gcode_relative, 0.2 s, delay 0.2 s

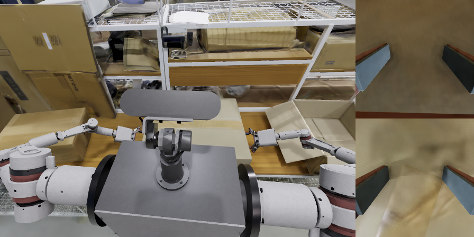R 558 -299 133, 14 86 -48, -94 -4 -35, 74. L 529 230 135, 22 -85 -48, 94 5 34, 73. Base. Head 0 47. Camera -130 -41 981, 71 10 -70, 10 -99 -3

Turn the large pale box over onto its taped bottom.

T1 G91 G1 X0.6 Y0.4 Z0.5 A0.2 B0.2 C-0.2 S71.9
T2 G91 G1 X1.5 Y1.2 Z0.0 A0.0 B-0.3 C0.1 S71.9
